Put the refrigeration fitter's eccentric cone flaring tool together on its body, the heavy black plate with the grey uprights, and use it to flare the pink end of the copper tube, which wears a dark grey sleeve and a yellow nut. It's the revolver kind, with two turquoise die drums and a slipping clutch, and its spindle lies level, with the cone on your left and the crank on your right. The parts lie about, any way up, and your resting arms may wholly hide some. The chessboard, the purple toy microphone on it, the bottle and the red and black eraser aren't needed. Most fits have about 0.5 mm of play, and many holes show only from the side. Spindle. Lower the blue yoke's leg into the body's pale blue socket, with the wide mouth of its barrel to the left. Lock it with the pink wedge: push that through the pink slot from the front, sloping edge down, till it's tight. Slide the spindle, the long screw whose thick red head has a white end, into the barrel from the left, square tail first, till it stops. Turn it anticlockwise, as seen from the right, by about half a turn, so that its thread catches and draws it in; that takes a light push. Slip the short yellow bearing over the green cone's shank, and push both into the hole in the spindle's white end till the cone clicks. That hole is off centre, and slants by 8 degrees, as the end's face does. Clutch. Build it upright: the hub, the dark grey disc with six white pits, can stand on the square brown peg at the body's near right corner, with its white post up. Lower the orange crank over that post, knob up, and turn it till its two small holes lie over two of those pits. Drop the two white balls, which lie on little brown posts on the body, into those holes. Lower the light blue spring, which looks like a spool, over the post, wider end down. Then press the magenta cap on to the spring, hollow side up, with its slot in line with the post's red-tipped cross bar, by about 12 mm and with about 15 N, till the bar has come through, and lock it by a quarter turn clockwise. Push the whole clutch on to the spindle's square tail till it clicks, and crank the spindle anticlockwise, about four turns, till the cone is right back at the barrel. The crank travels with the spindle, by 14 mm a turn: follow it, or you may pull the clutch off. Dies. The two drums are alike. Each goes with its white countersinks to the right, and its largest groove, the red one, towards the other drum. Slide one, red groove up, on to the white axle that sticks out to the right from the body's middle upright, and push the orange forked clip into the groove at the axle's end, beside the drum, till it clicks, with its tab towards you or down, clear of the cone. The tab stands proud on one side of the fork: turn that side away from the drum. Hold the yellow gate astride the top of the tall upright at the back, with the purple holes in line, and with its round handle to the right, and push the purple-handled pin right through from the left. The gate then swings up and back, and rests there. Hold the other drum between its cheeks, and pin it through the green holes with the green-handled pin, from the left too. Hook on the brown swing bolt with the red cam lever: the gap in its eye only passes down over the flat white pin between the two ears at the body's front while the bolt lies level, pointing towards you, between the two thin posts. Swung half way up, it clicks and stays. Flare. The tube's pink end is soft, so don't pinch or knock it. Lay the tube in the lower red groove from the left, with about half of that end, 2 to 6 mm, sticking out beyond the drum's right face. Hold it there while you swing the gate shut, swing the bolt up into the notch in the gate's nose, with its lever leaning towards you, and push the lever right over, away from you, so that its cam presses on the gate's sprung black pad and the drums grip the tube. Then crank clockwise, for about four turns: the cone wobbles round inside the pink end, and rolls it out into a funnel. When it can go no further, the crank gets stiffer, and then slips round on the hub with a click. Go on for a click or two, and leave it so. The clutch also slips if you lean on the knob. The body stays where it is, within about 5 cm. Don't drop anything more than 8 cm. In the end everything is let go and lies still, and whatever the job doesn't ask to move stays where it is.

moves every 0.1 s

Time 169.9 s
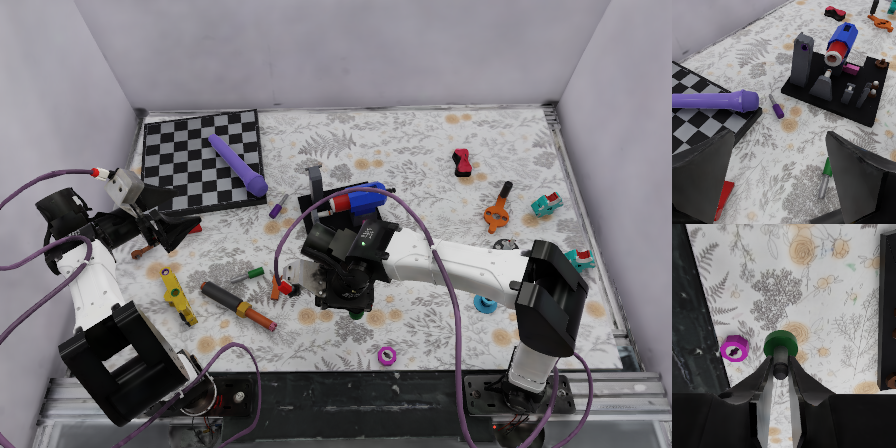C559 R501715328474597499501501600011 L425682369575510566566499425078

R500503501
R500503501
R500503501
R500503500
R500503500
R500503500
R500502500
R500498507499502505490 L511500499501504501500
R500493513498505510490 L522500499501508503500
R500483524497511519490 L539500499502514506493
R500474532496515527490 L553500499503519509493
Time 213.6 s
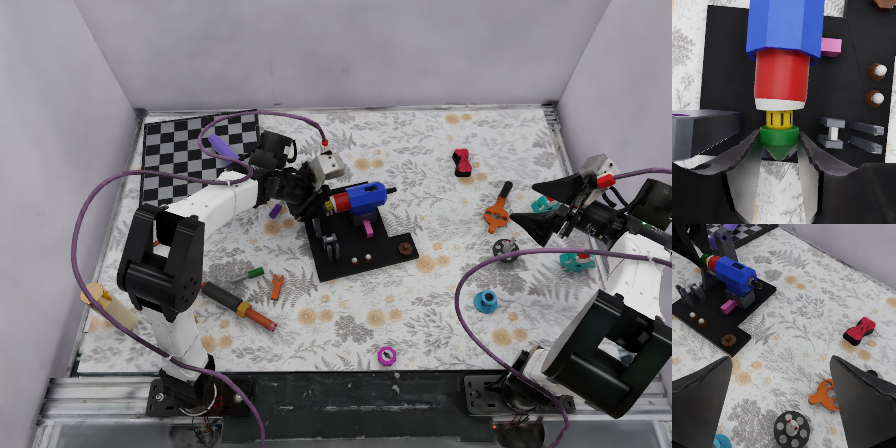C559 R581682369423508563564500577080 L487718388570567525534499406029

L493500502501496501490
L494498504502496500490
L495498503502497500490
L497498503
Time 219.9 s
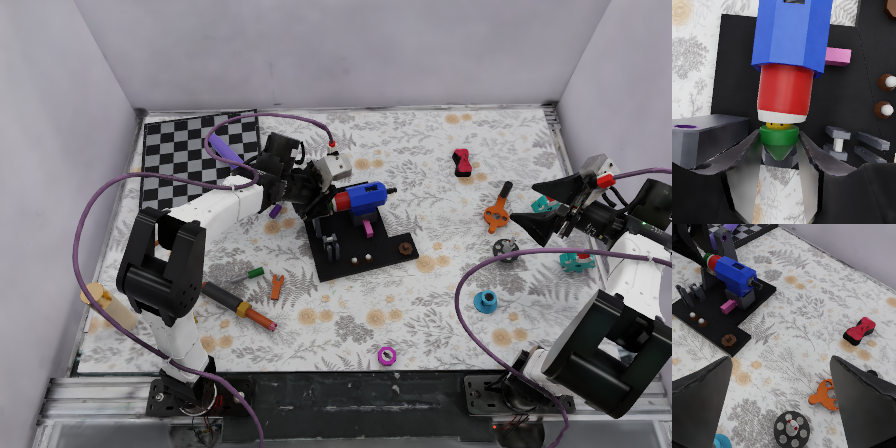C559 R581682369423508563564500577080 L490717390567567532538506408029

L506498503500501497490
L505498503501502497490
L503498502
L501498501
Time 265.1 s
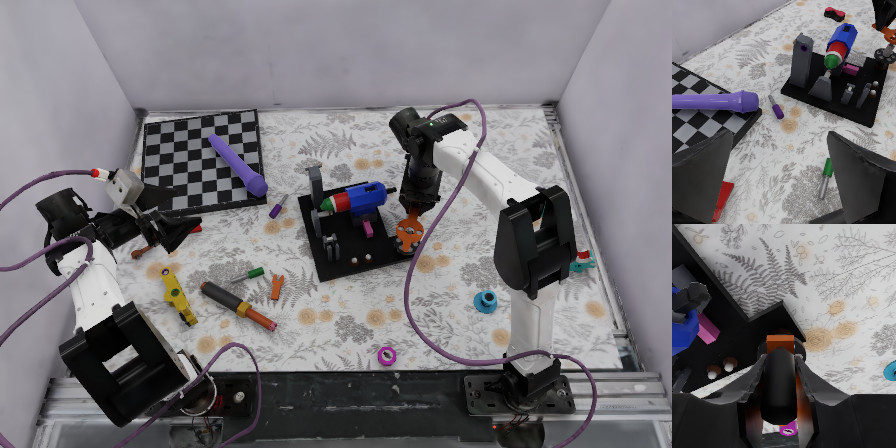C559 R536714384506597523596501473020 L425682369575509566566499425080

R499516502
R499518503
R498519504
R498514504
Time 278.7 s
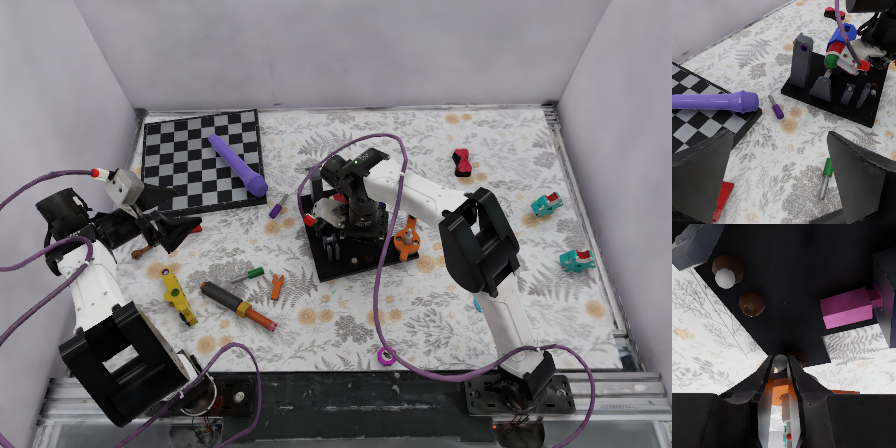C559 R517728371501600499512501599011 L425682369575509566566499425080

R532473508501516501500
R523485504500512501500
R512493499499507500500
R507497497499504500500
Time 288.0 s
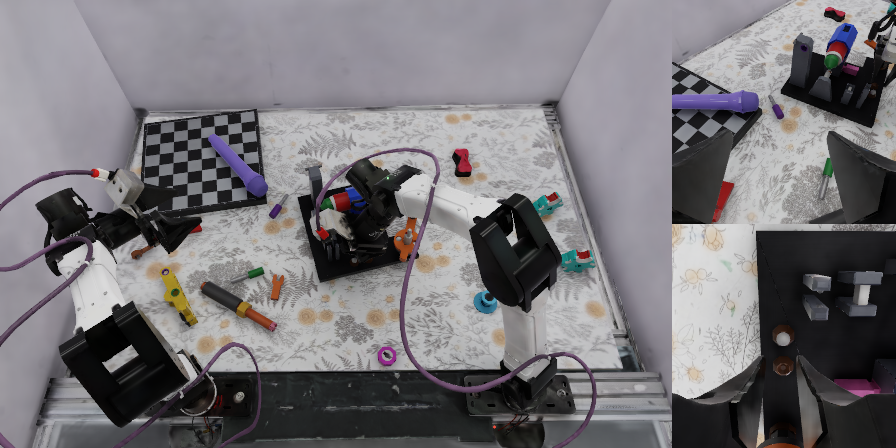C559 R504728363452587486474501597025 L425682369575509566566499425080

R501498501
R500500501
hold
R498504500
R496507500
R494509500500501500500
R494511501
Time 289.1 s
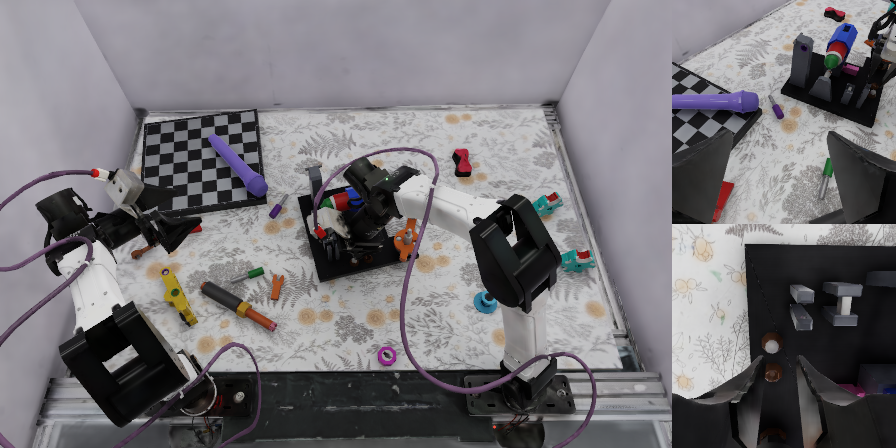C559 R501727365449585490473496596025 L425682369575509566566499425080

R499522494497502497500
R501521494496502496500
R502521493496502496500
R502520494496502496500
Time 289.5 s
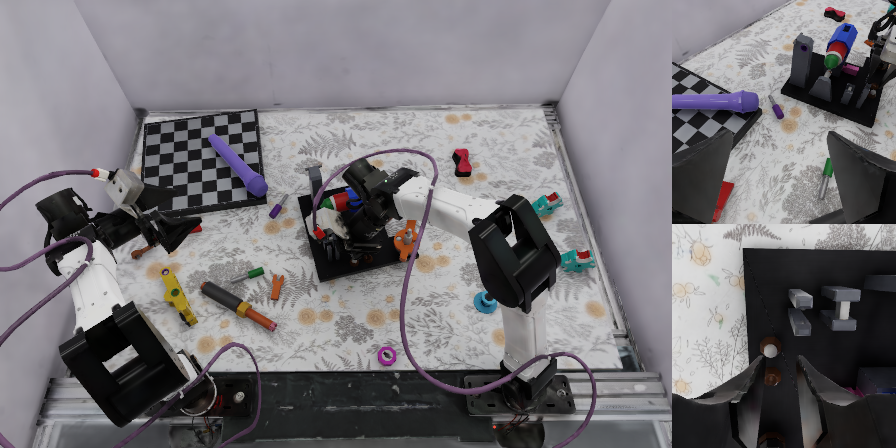C559 R500728365448585490474495596025 L425682369575509566566499425080

R502520494496502496500
R503519494496502496500
R503513496497501497500
R502506499
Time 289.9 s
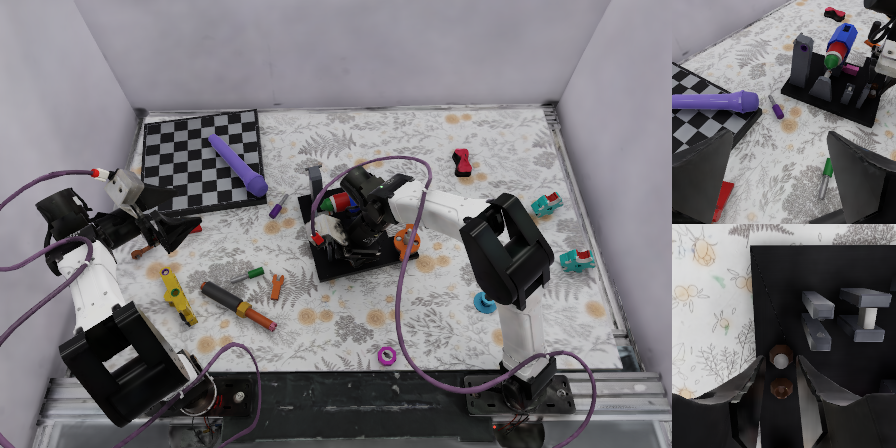C559 R501733363451586487475500597025 L425682369575509566566499425080

R501500502
R500498502
R501498502
R501498502
R501499502
R500498502
R500498502
R500498501
R500498501
R500498501
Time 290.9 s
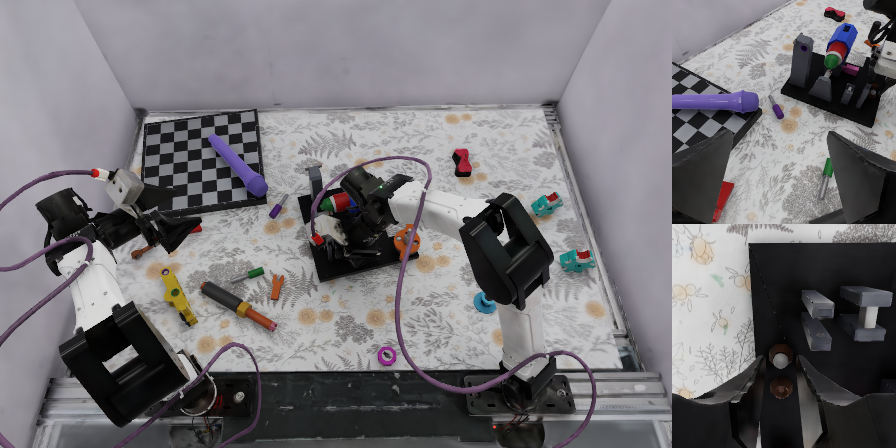C559 R501733363451586487475500597025 L425682369575509566566499425080

R500498501500500500482
R500498501501500500482
R500498501500500500487
hold
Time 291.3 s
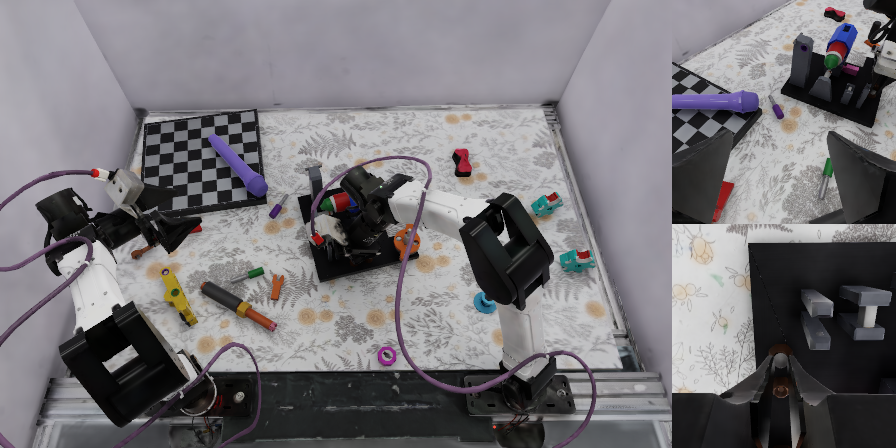C559 R501733363451586487475500597011 L425682369575509566566499425080

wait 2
R500497501500500500504
R499494501
R499489501
R499485501
R500480500
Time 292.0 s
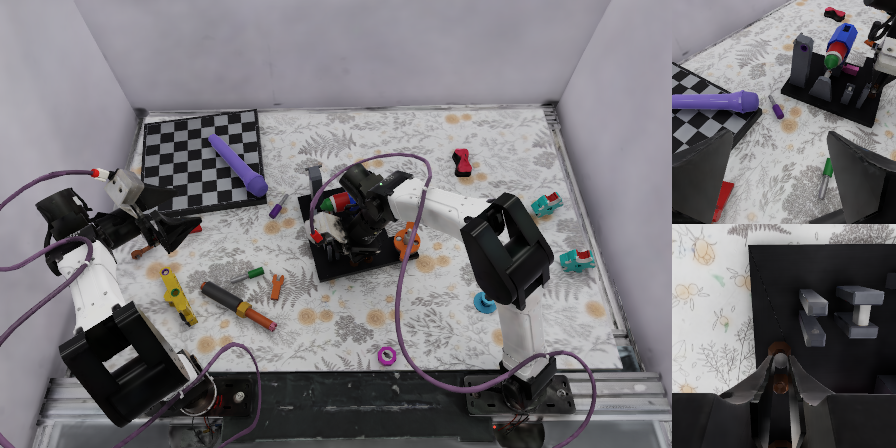C559 R501731363452587487475501597011 L425682369575509566566499425080

R501475499
R501478499
R501482499
R501486499
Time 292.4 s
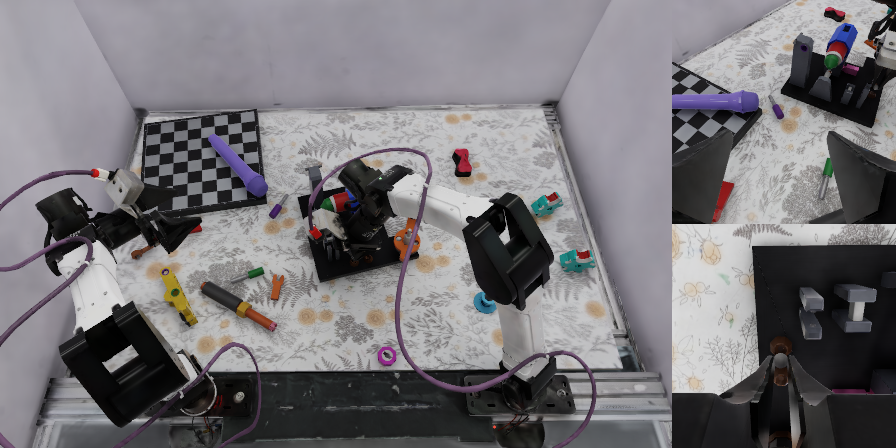C559 R501729363453587486475502597011 L425682369575509566566499425080

R500487500
R499486501503500502500
R499487502503500502500
R498490502502500502500
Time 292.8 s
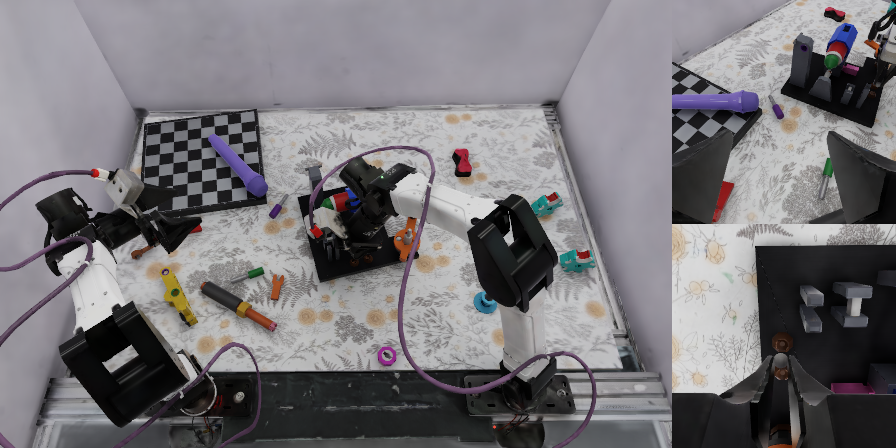C559 R501726363452587487475500597011 L425682369575509566566499425080

R499496501
hold
R500503499
R500503499
R500503499
R500503499
R500503499
R500503499
R500503500
R500503500
R500503499
R505492501500502500500
R510482503499504500500
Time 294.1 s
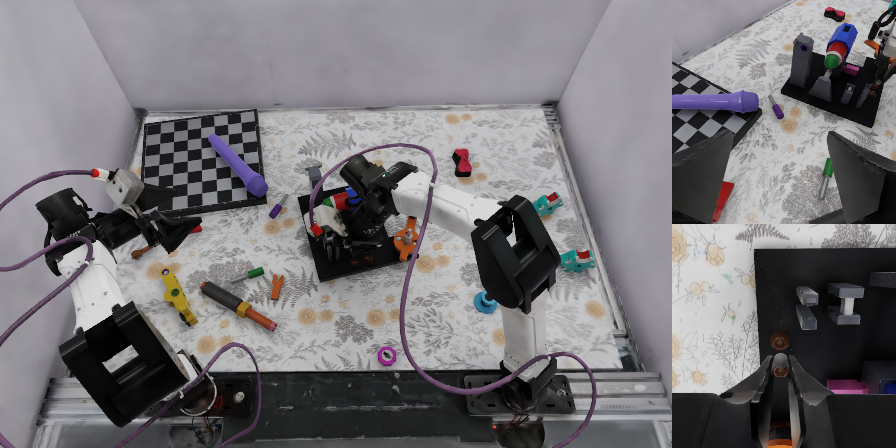C559 R501725363451587488475500597011 L425682369575509566566499425080

R520463504499509500500
R528443506500513501500
R541431510501519501500
R549428510502522501500
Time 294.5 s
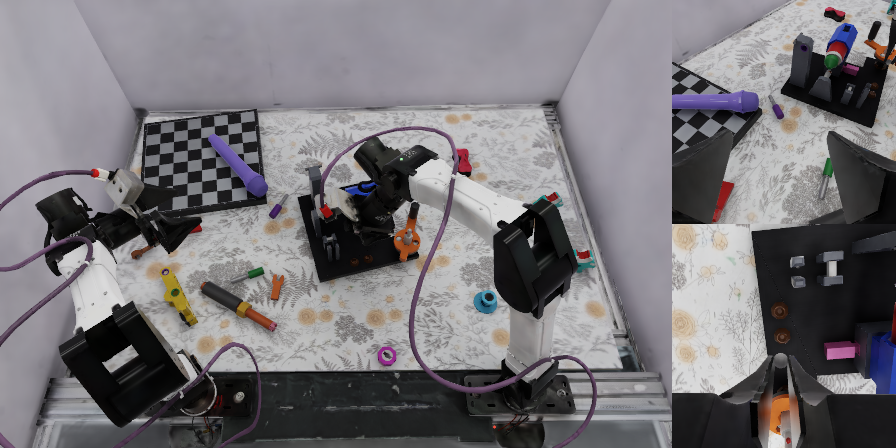C559 R508711366449586493486500599011 L425682369575509566566499425080

R560454510500527500500
R569483509498530499500
R565518507497529498500
R557542506496526497500
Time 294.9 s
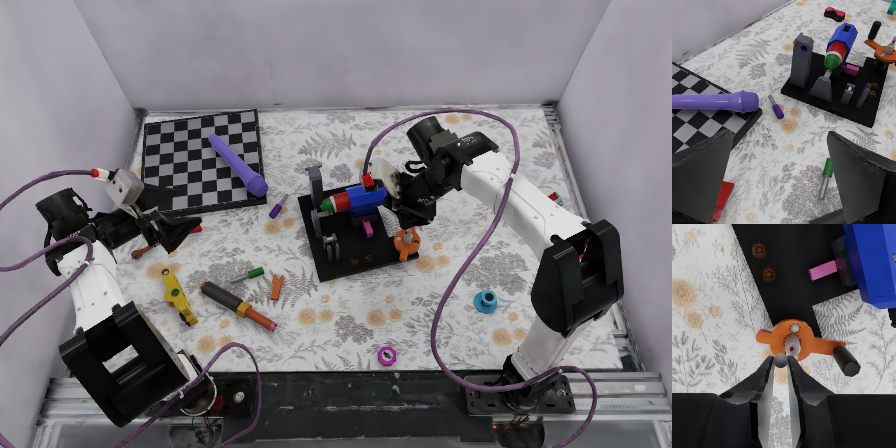C559 R528705368449586506513501599011 L425682369575509566566499425080

R534545508499518498500
R518538511502512500500
R507528513505507501500
R503526512505505501500
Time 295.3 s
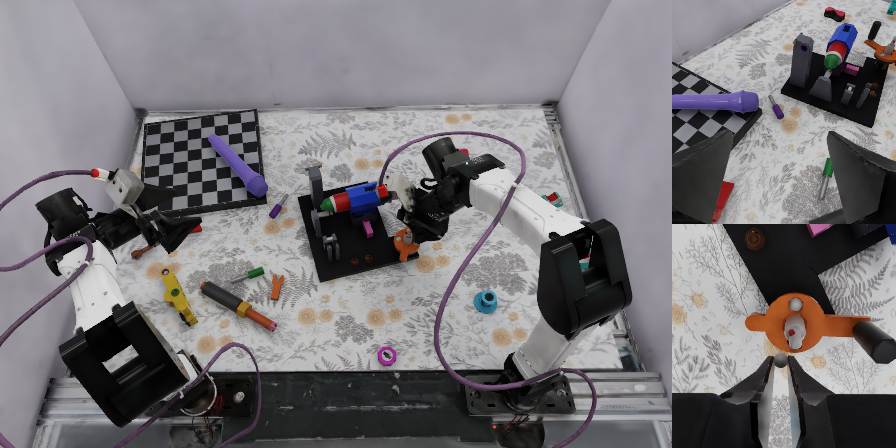C559 R534717368451587509524504597011 L425682369575509566566499425080

R502518510505504501500
R503512508504503500500
R503508507503503500500
R504506505502503500500
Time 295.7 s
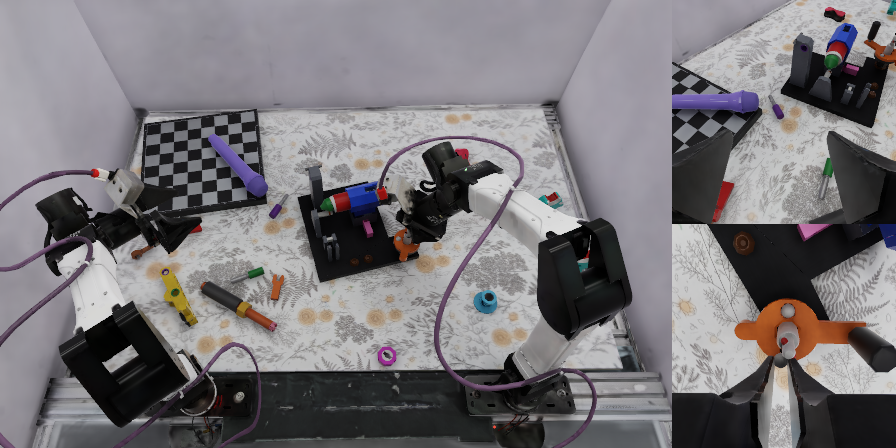C559 R534719369451586511524501597011 L425682369575509566566499425080

R504506504
R505507502
R504505502
R503503502
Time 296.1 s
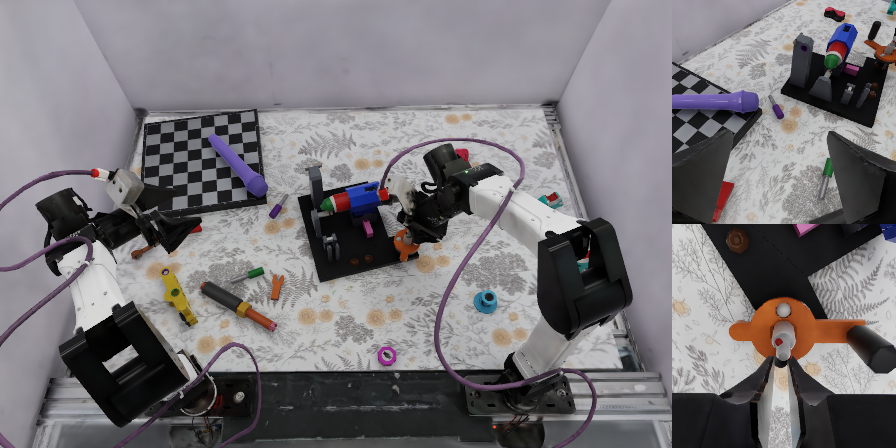C559 R534720370451586513526500596011 L425682369575509566566499425080

hold
hold
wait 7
R500503499
R500506499
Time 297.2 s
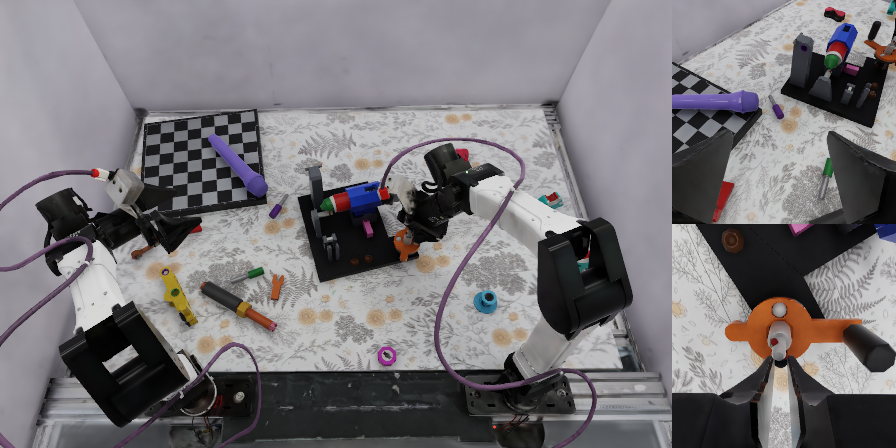C559 R535721370451586514527500596011 L425682369575509566566499425080

R500507499
R500508500
R499508502
R498507503
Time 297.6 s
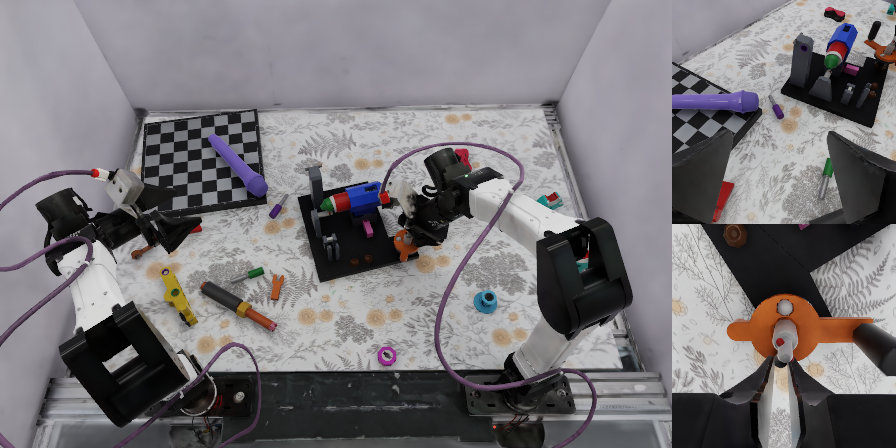C559 R535723369451586513527501596011 L425682369575509566566499425080

R498505504
R498503504
R499503503
R499504502
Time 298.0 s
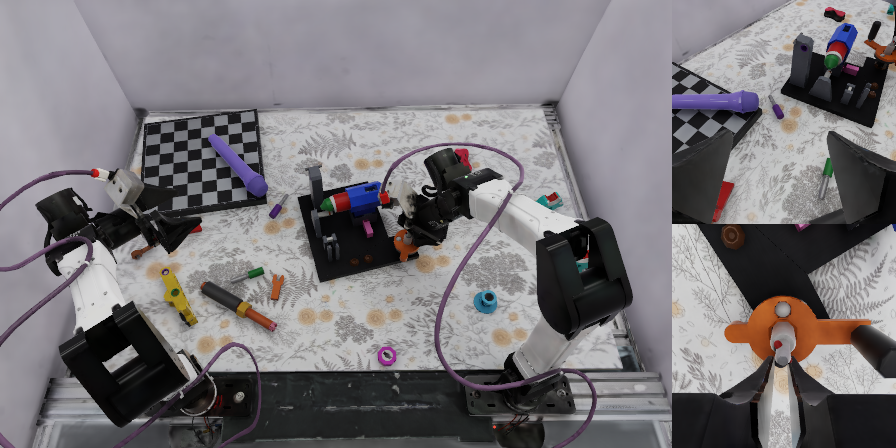C559 R535723370451586514527500596011 L425682369575509566566499425080

R499504502
R499504502
R499503501
hold
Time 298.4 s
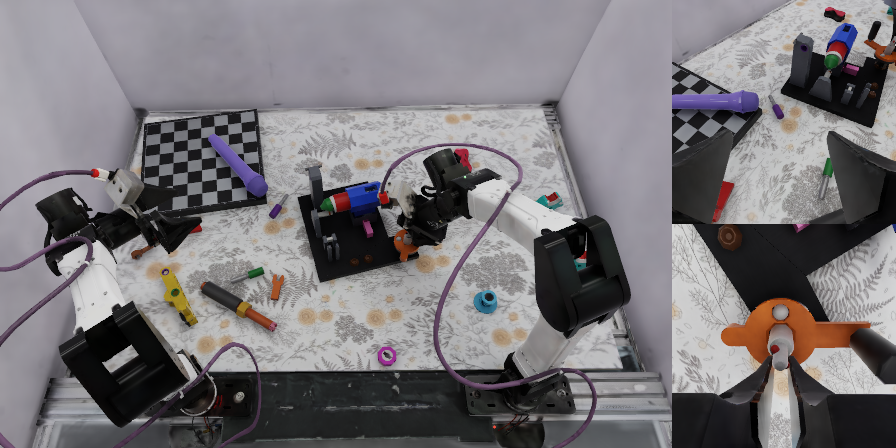C559 R535724370451586514527500596011 L425682369575509566566499425080

hold
hold
R500500500500500500514
R500500500500500500510
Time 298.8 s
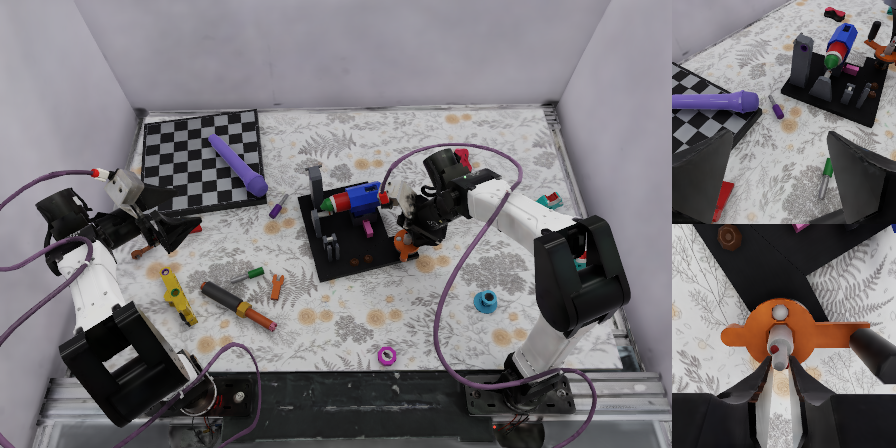C559 R535724370451586514527500596012 L425682369575509566566499425080

R500500499500500500508
hold
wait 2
R505492498
R509483497
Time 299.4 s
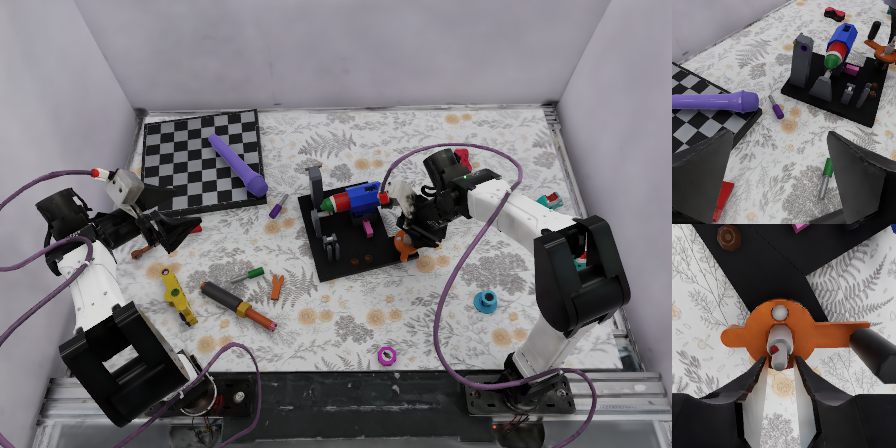C559 R535724370451586514527500596021 L425682369575509566566499425080

R514475495
R517466494
R511466496
R504469500504497502500
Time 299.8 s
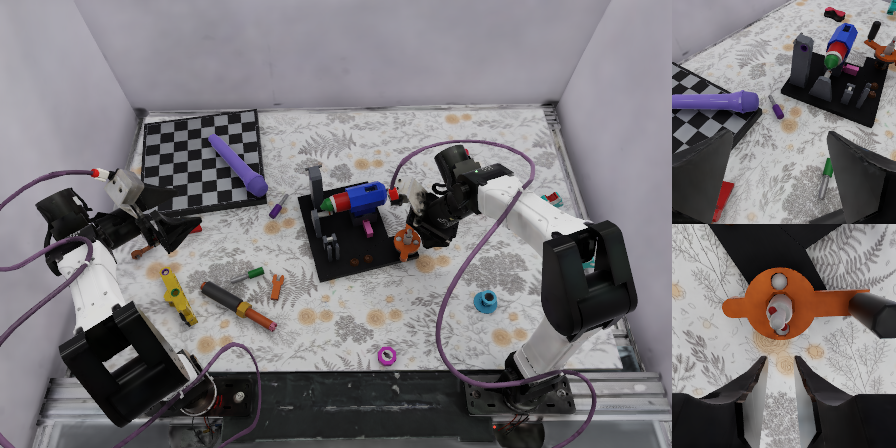C559 R540720369453587513530502595021 L425682369575509566566499425080

R499477500504496502500
R498482500503496502500
R497483502503497502500
R497482503504497502500
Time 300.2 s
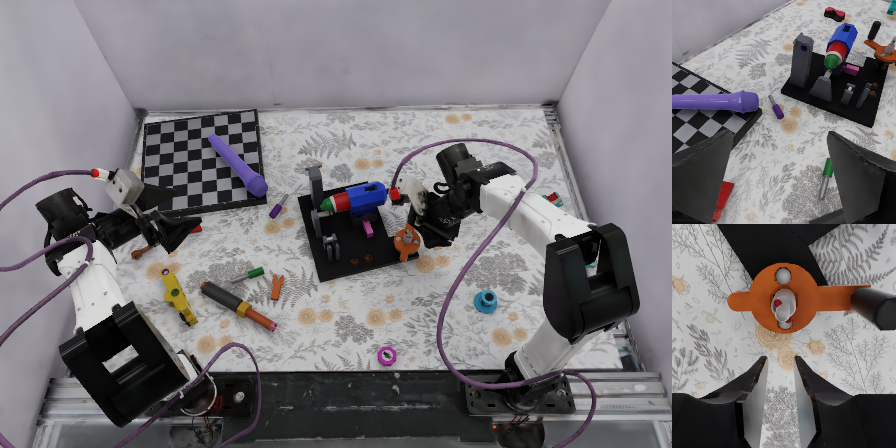C559 R540719368453588512529502596021 L425682369575509566566499425080

R496483503504498502500
R497488501503498502500
R498494500
R498499499
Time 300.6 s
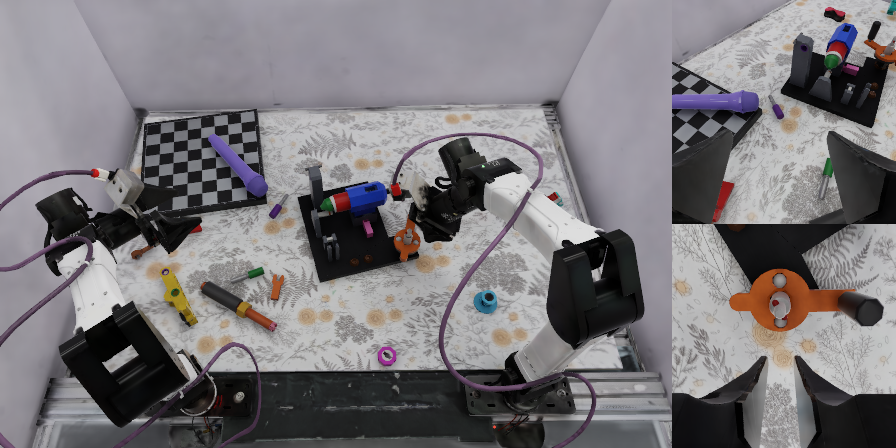C559 R540715369452586514527499596021 L425682369575509566566499425080

R499502499
R499502500
R499502501
R500502501
R500502501
R500502501
R500502501
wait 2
R509504493499502498507
R517507486498504497507
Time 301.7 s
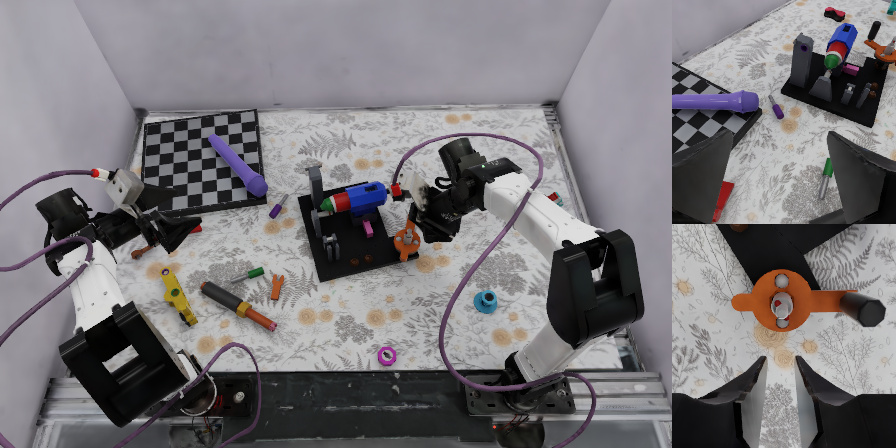C559 R540715369451586514527500596025 L425682369575509566566499425080

R534512472496507493521
R549516458495510490516
R560516449495512487525
R565517446495512485515
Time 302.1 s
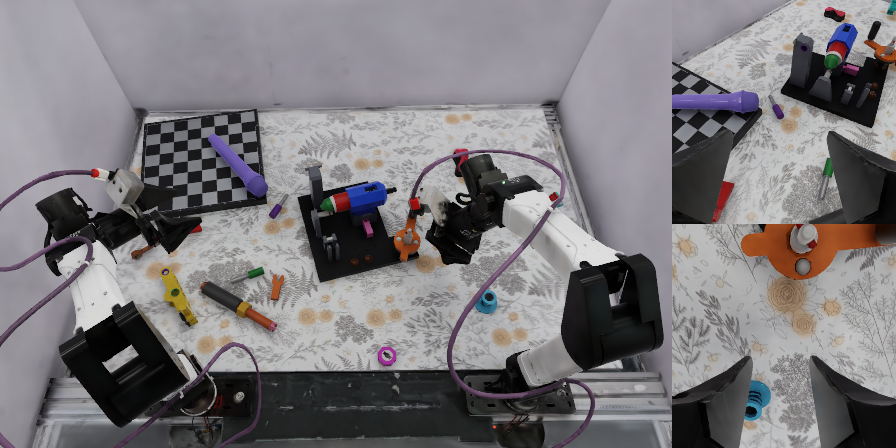C559 R552718359457589515536501593051 L425682369575509566566499425080

R565519445494512484510
R565522444492511483500
R555521450492509484500
R547518457492507486500
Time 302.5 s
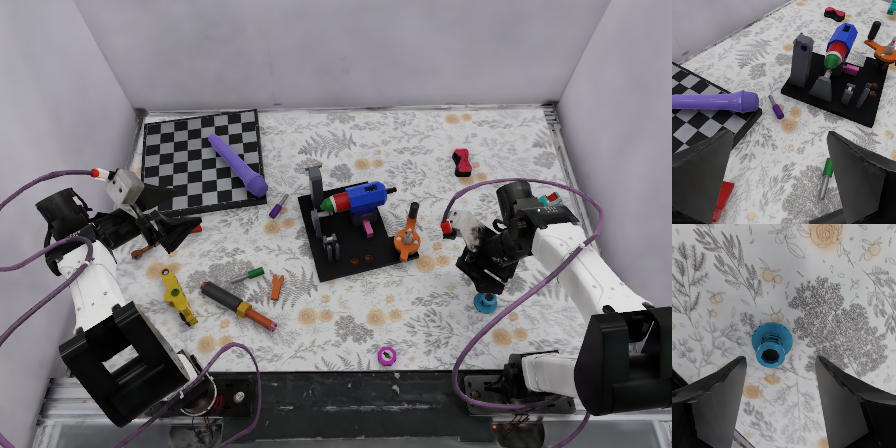C559 R568721346469594517548500588056 L425682369575509566566499425080

R530514469494503489500
R520511478495501492500
R511510484495500494500
R509509486496500495500
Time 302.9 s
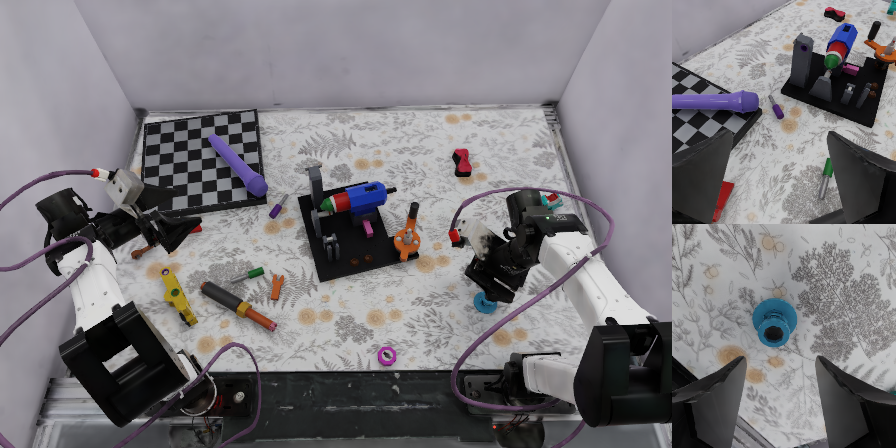C559 R572722343473595516549499587056 L425682369575509566566499425080

R508509486496500495500
R508509486496500495500
R507507488496500496500
R505504493498500497500
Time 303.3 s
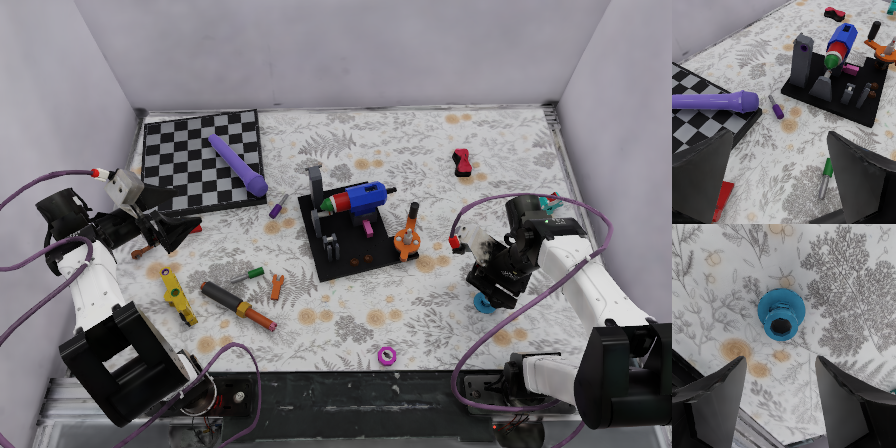C559 R574724340476596513549500587056 L425682369575509566566499425080

R503501497
hold
hold
hold
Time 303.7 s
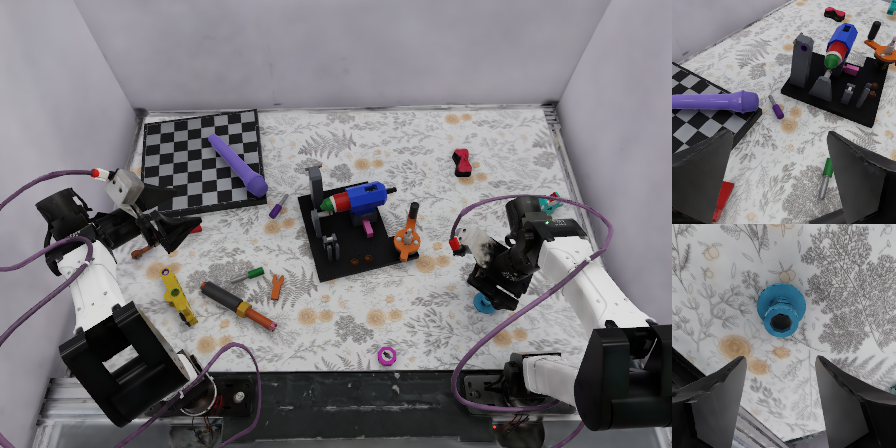C559 R575724340478597513549500587056 L425682369575509566566499425080

hold
R496509502
R493517503
R493517503
R493517507
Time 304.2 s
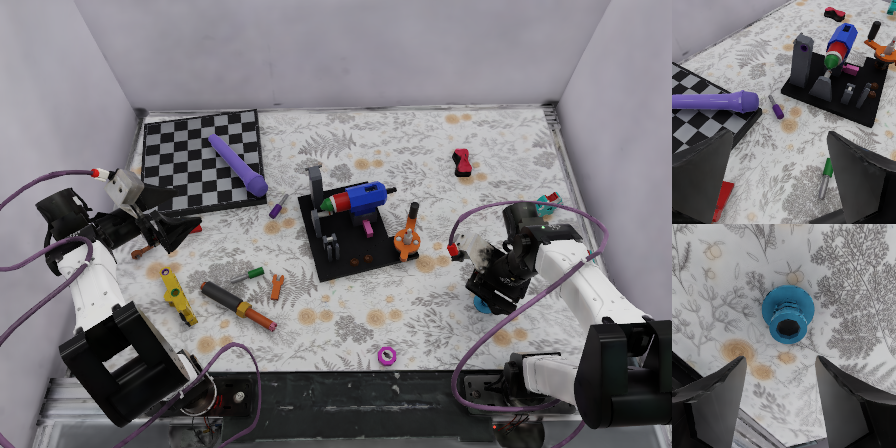C559 R574728338478597511549501587056 L425682369575509566566499425080

R492515510
R492515510
R493514509
R494512509
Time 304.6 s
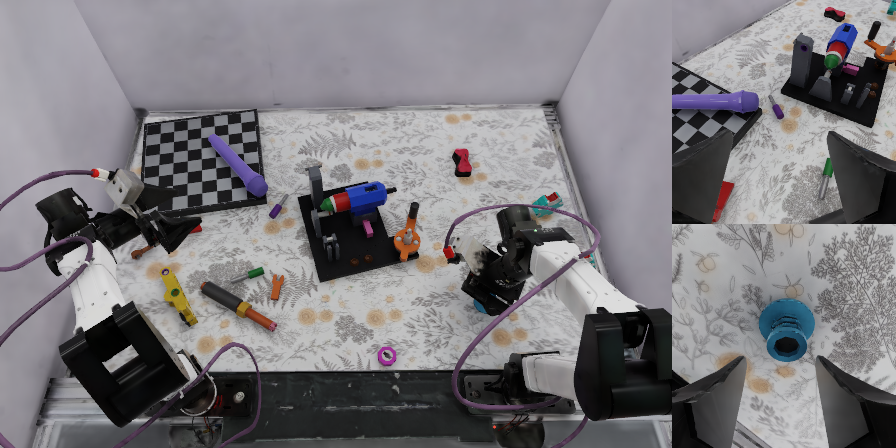C559 R573732339478597511549501587056 L425682369575509566566499425080

R494511508
R493511507
R493511507
R494508507
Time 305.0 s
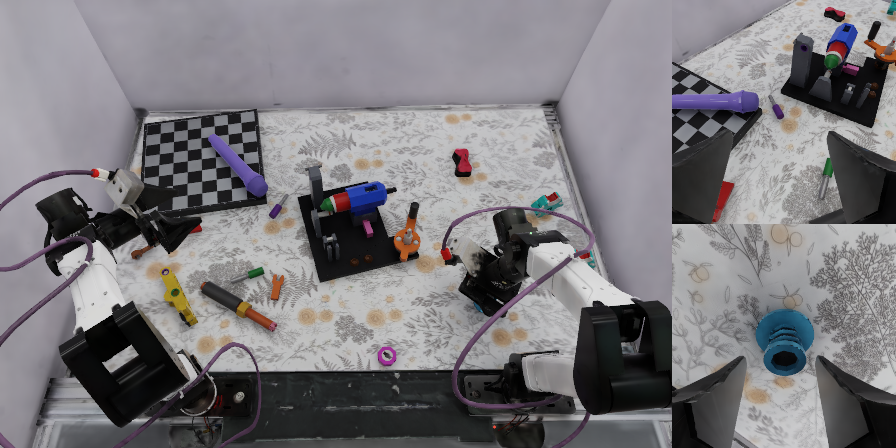C559 R573735340478597512549501587056 L425682369575509566566499425080

R495506506
R495503505
R495503504
R495502503
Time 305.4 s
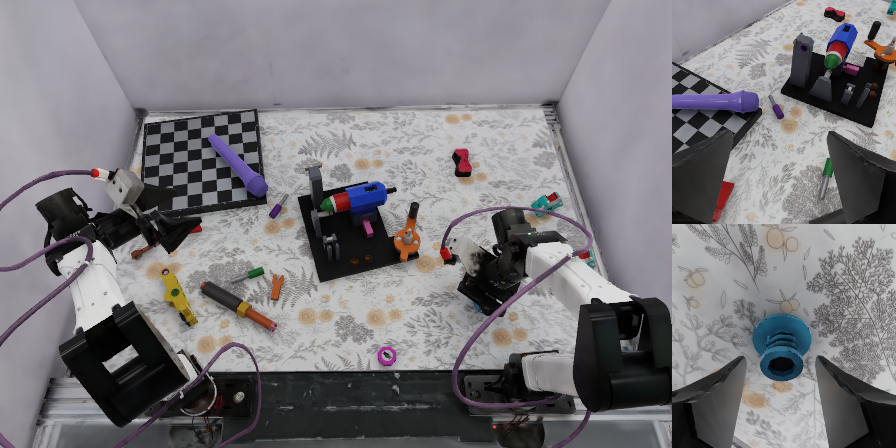C559 R573735340478597513549500587056 L425682369575509566566499425080

R496502503
R497502502
R498501502
hold
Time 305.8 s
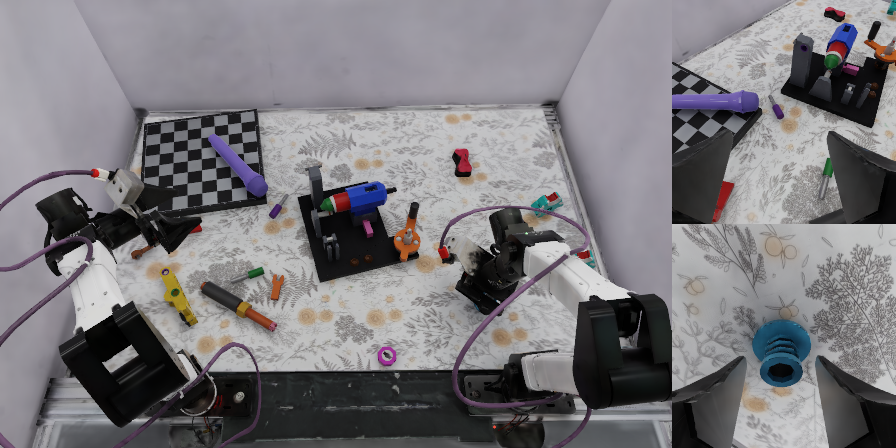C559 R572736341478597513550500587056 L425682369575509566566499425080

hold
hold
hold
R500500500499500500461
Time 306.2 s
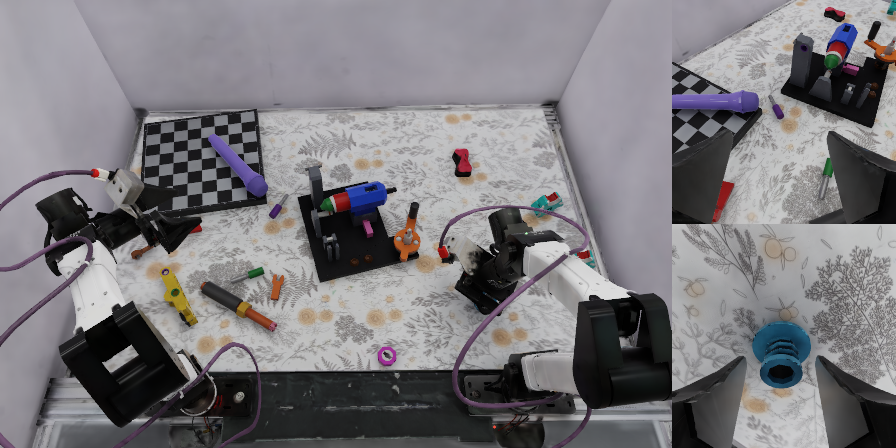C559 R571736341477597513550500587051 L425682369575509566566499425080

R500500500499500500461
R500500500499500500472
R500499500500500500488
R500499500500500500488
R500499500500500500488
R500491500
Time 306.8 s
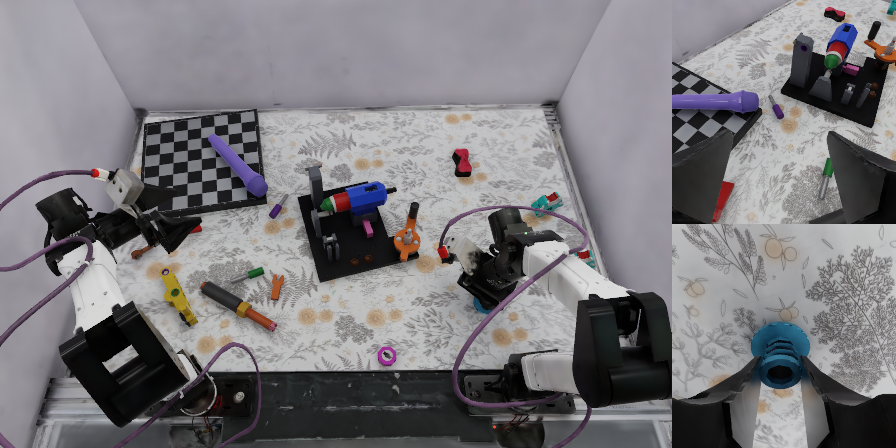C559 R571736341478597513550500587030 L425682369575509566566499425080

R500483500
R500471500
R500459502
R500456502
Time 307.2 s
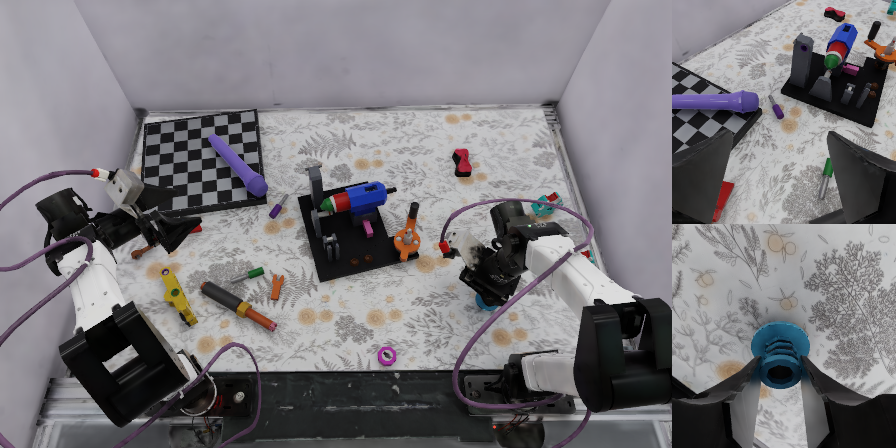C559 R571731341478597511550501587030 L425682369575509566566499425080

R501458499
R501473495
R501484494
R501492494
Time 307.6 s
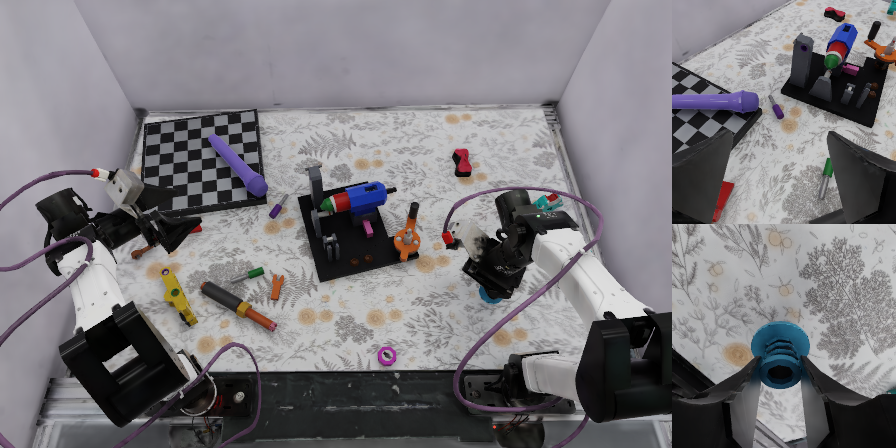C559 R571723341478597512550501587030 L425682369575509566566499425080

R501493498
R500492501
R500492502
R500492503
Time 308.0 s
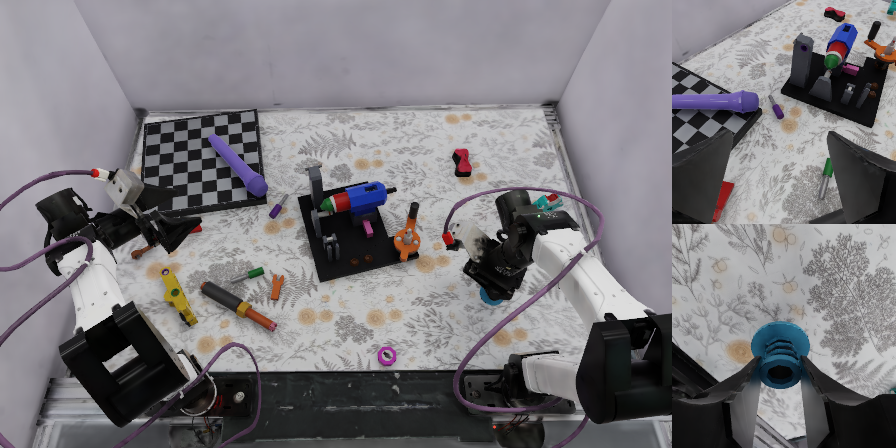C559 R571722341478597512550501587030 L425682369575509566566499425080

R500494503
R500497502
hold
hold
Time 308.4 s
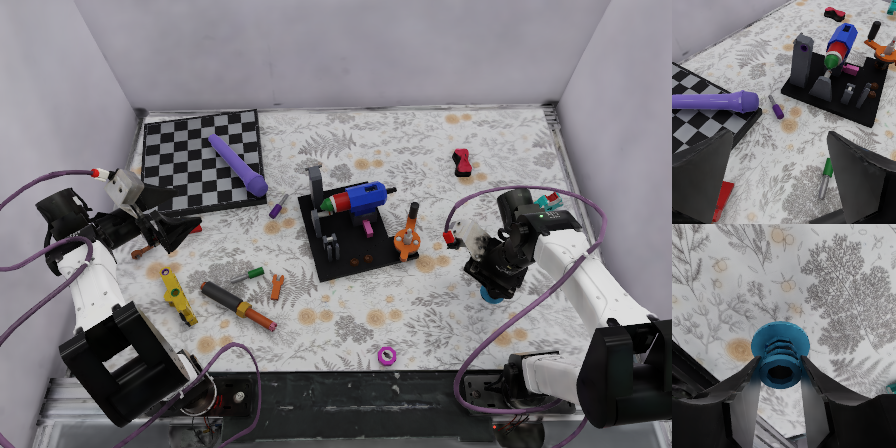C559 R571721341478597513550500587030 L425682369575509566566499425080

hold
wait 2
R496493507
R492485513
R483473524
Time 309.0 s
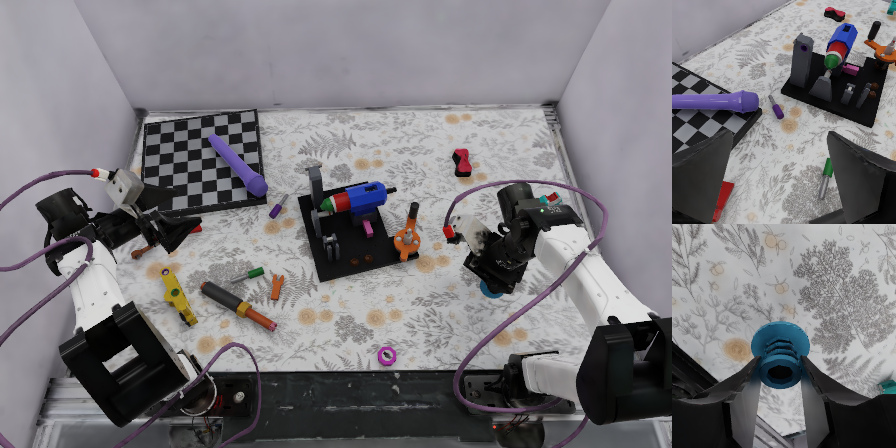C559 R571719343477596514550499587030 L425682369575509566566499425080

R475467530
R467467533497501499490
R463469533496503499490
R458476531495504498490
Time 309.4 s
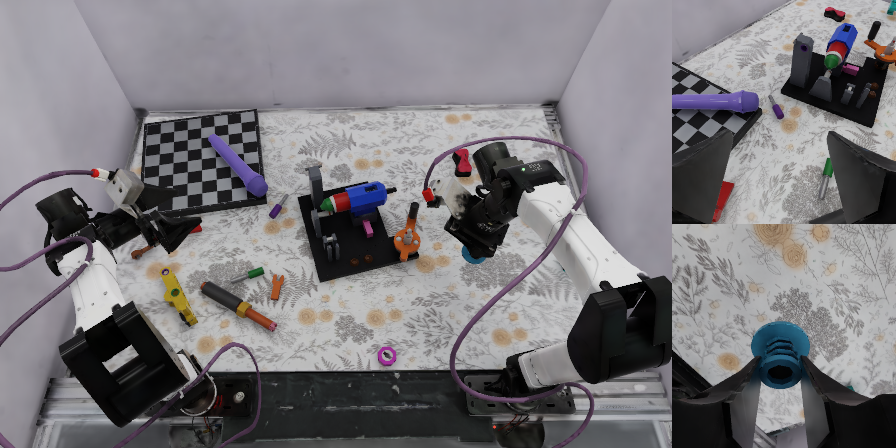C559 R559705358476596516547497588030 L425682369575509566566499425080

R454481529495504498490
R449489527496505498490
R446495525496505498490
R449503520497505498490
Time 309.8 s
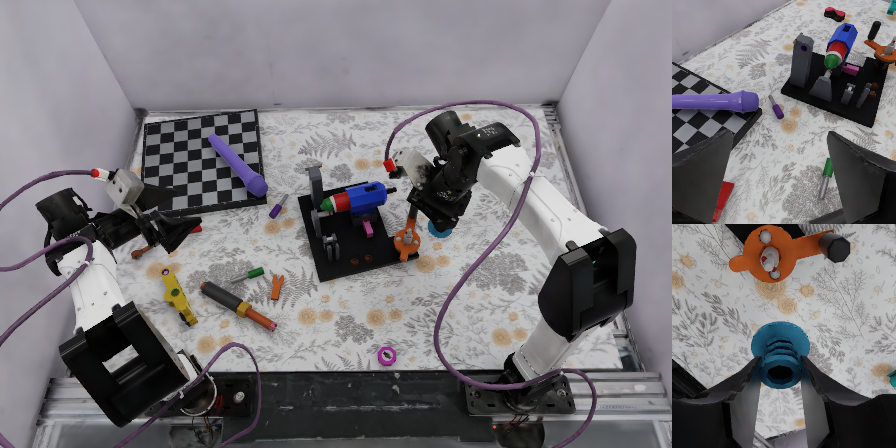C559 R542700369476596515547498588030 L425682369575509566566499425080

R452508516497505498490
R467516509498505498490
R479521505498505498490
R491526503499505498490
